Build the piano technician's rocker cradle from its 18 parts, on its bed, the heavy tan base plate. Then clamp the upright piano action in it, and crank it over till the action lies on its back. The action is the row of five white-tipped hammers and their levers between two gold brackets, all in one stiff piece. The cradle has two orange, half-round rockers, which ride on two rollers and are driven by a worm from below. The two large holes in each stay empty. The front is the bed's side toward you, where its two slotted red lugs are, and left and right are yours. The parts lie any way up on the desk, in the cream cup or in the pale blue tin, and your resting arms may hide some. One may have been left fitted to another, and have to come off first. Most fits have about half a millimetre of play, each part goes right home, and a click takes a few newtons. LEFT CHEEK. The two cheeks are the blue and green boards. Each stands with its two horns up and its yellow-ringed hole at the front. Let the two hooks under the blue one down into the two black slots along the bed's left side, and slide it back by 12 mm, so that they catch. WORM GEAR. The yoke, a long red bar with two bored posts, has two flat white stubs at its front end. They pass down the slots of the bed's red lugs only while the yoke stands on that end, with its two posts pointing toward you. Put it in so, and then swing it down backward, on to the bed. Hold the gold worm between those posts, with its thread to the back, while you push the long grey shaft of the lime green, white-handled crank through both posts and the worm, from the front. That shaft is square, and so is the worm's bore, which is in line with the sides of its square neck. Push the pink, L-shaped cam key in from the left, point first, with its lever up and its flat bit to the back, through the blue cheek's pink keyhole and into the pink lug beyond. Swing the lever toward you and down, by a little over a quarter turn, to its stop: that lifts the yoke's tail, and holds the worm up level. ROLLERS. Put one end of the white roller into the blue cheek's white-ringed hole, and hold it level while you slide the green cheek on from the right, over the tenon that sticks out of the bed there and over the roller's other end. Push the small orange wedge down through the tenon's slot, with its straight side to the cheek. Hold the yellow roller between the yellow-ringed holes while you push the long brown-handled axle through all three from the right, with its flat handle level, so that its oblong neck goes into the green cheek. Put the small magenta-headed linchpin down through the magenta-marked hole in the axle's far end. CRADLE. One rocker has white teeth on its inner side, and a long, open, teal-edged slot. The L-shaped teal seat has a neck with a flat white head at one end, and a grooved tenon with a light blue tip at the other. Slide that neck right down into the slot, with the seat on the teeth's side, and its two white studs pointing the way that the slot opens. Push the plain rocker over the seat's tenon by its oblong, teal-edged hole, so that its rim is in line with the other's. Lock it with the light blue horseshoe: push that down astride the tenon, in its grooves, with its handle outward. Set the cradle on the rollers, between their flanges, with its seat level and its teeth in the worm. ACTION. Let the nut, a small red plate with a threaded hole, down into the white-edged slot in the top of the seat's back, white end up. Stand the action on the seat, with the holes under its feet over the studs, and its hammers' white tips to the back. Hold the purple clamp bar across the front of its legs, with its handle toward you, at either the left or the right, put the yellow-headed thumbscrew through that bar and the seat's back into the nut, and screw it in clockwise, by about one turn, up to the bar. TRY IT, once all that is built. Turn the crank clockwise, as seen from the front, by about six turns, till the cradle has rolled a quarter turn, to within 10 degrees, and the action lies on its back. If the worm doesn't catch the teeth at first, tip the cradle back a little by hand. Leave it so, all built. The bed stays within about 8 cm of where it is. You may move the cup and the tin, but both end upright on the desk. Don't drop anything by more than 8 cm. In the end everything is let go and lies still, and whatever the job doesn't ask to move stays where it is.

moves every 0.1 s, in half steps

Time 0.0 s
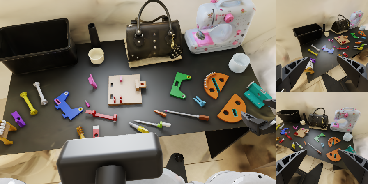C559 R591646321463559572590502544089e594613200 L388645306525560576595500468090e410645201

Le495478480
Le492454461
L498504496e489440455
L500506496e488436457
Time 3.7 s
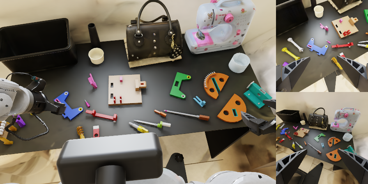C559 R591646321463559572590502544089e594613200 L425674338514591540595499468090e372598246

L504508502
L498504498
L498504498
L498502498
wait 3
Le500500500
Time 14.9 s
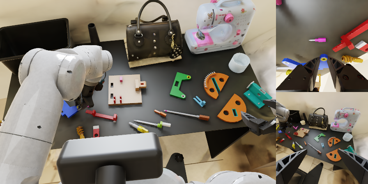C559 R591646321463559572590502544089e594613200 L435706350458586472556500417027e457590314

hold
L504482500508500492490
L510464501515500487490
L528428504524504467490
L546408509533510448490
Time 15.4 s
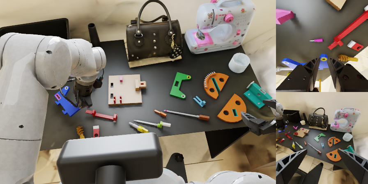C559 R591646321463559572590502544089e594613200 L440698351473595485552501415027e450575311

L557400515538520432490
L569410520538530422490
L571428520539534420490
L571444522541536420490
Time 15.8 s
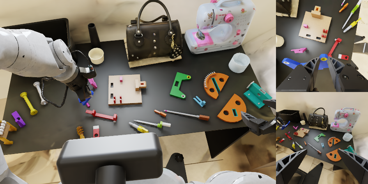C559 R591646321463559572590502544089e594613200 L456682356530595513529504404027e428558300

L571470522538536422490e392542490
L567488524538536422490e409586515
L557528521526530431490
L547558523513522441490
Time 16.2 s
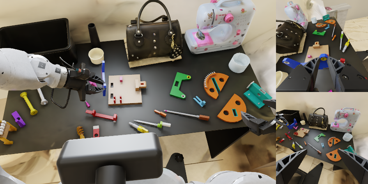C559 R591646321463559572590502544089e594613200 L471679362578560519509519402027e411574302

L531574512502514464490
L512580505493506484490
L508550502494502492490
L504530500
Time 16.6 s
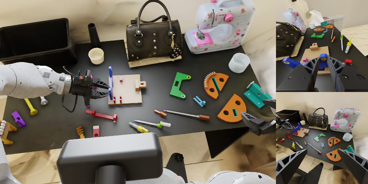C559 R591646321463559572590502544089e594613200 L473691363585550514506517402027e411593307

L502512498
L504502500
hold
hold
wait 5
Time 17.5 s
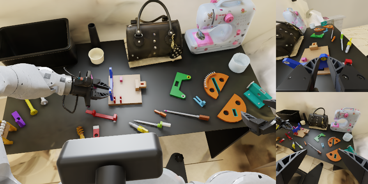C559 R591646321463559572590502544089e594613200 L474692363586550514507516402027e411594308

L498502498
L498502498
L496504496
L494506496
L494508496500502502490
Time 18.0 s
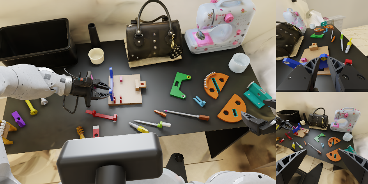C559 R591646321463559572590502544089e594613200 L474692363586549514507517402027e411594308

L492510496
L494510498
L496510498
L496510498e490510495
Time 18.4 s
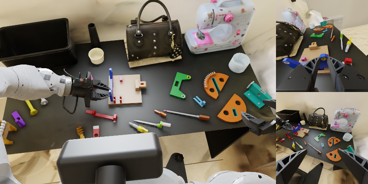C559 R591646321463559572590502544089e594613200 L474693363586549514506517402027e411595308

L496510498e490510495
L494510498
L494510496
L494510496
L494510496
L494510496
L494510496
L494510496
L494510496
L494510496
L494510496
L494510496
L494510496
L494510496
L492508494
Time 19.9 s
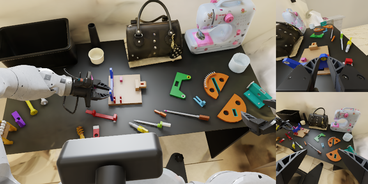C559 R591646321463559572590502544089e594613200 L474693363586549514506518402027e410596307

L491508489496500506490
L491508489496500506490
L490508491
L492508494
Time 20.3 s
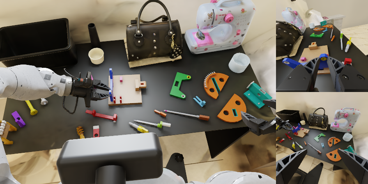C559 R591646321463559572590502544089e594613200 L474693363585550514506517402027e410595307

L492508496
L494510496
L494510496498500502490
L494508498
L496508498500500500490
L496510500
L496510500
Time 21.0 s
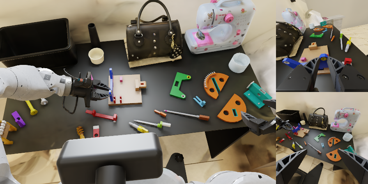C559 R591646321463559572590502544089e594613200 L474693363586549513505517402027e410596307

L496510500
L496510498
L496510498
L496508498
L496508498
L496510498
L496510498
L496508498
L496508498
L496510498
L496510498
L496508498
L496508498
L496508498
L496506498
L496506498
L494506500
L492506498
L492506496
L492506496
L492506494
L494506494
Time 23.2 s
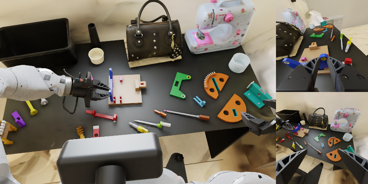C559 R591646321463559572590502544089e594613200 L473693363586549514506517402027e410596307

L496506494
L500504496
L500504498
L500504498
L500502500
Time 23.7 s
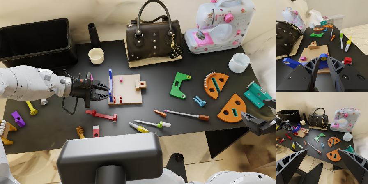C559 R591646321463559572590502544089e594613200 L473693362586550514506517402027e410596307

L498502500
L496502500
L496504498498500502490
L496504494
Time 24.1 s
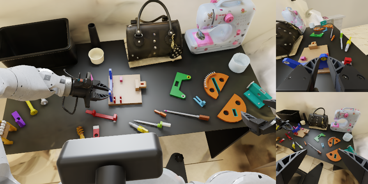C559 R591646321463559572590502544089e594613200 L473693362585550514506517402027e410596307

L496504494
L496504494
L496504496
L496504496
L496504496
L498504498
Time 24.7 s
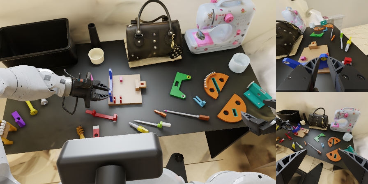C559 R591646321463559572590502544089e594613200 L473693362585550514506517402027e410596307

L498504498
L500504500
L500504502500500500490
hold
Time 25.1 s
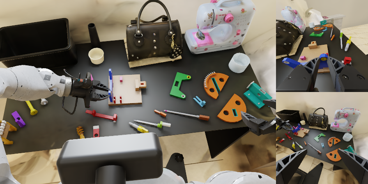C559 R591646321463559572590502544089e594613200 L473694362585551513506516402027e410596307

hold
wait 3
L502502502
L502504502
L502506502
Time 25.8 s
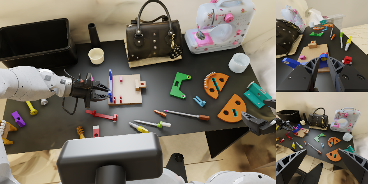C559 R591646321463559572590502544089e594613200 L473695362585551513506516401027e410597307

L502508502502500498490
L502506506
L501504510
L501500516
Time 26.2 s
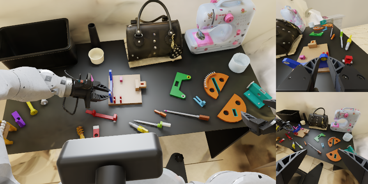C559 R591646321463559572590502544089e594613200 L473696363586550513505517402027e410599308

L501500520
L501500516
L501500512
L500500508
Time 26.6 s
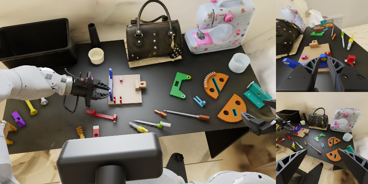C559 R591646321463559572590502544089e594613200 L473696365586550513505517402027e411600308

L500500506
L500500506
L500500506
L500500504
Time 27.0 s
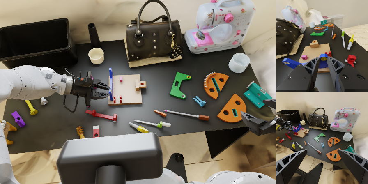C559 R591646321463559572590502544089e594613200 L473696366586550513505517402027e411600308

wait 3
L500500502500498500514
L500500502500498500513
L500498502500500500510
hold
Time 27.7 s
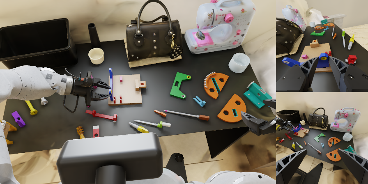C559 R591646321463559572590502544089e594613200 L473696366585550514506517402038e411600308

hold
hold
L496494502
L488492499
L470476496502496498500
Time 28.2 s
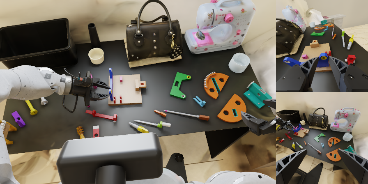C559 R591646321463559572590502544089e594613200 L471695365586550514506517402038e409599307

L455464489504494496500
L443440477513484489500
L440422467521474483500
L437406452525466475500
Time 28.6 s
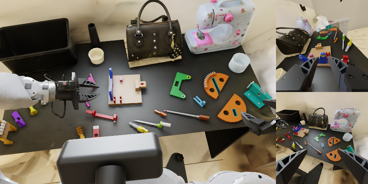C559 R591646321463559572590502544089e594613200 L461683360587539531521527406038e398590297

L439394446530462472500e391464378
L437396440528460472500e381494343
L435390444530458468500
L433394440530460470500
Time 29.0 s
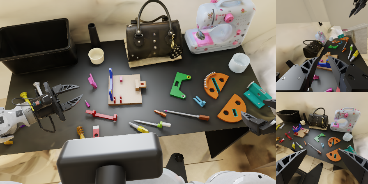C559 R591646321463559572590502544089e594613200 L448663347580513559551538423038e378587269

L431400438528462474500
L431408440523468479500e490466401
L430408434521474485500e506434434
L438464436502496506500e511434443
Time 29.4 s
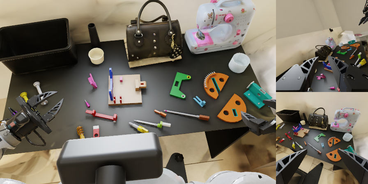C559 R591646321463559572590502544089e594613200 L436651334570499572566539436038e374585249

L447508449487512521500e513442455
L480556493476532537500
L513596521465546544500
L532606534464546540500
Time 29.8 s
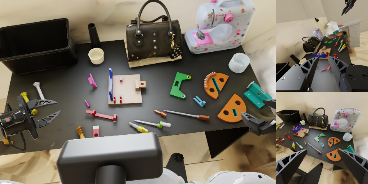C559 R591646321463559572590502544089e594613200 L434665331581532549537538415038e375585246

L523566525477526521500e480626471
L517552523483520515500e497696446
L522538531487520513500
L541540560485524513500
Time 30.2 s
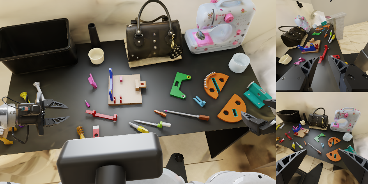C559 R591646321463559572590502544089e594613200 L437681333581553526515524404038e376617244

L551574563475538525500
L566572576475542525500
L564568580477540525500e582544681
L549544561485528517500e560500638
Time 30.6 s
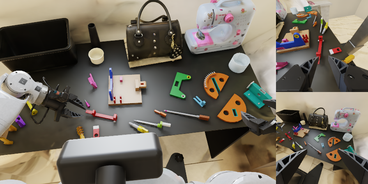C559 R591646321463559572590502544089e594613200 L447699343572569492485504401038e390638270

L528526542491520514500
L511512523496510508500
L510502509
hold
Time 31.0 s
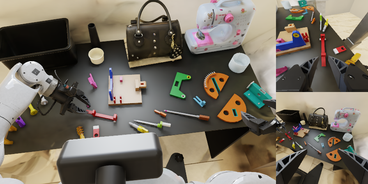C559 R591646321463559572590502544089e594613200 L450702347568572485478500402038e395638281

hold
hold
L504504498
L508508498
L516516497
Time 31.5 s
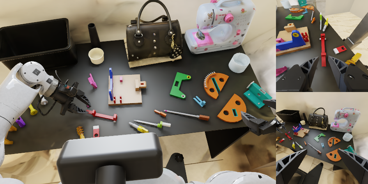C559 R591646321463559572590502544089e594613200 L450702347567572485478500402038e396638281

L522524493e496488506
L523524491e494484508
L510516495
L508506500
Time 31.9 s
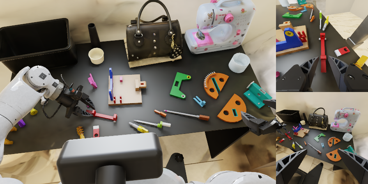C559 R591646321463559572590502544089e594613200 L454707346567572485479500402038e395636282

L508506498
L508504498
L506504498e494484506
L504502498500500500462e494484506
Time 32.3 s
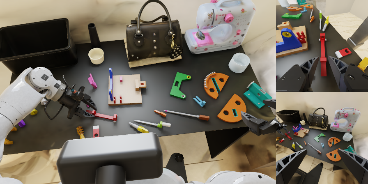C559 R591646321463559572590502544089e594613200 L455708345568572485478500402031e395636282

L496498502500500502461
L498496504502500500476
L500498502500500500485
L502500500500500498485
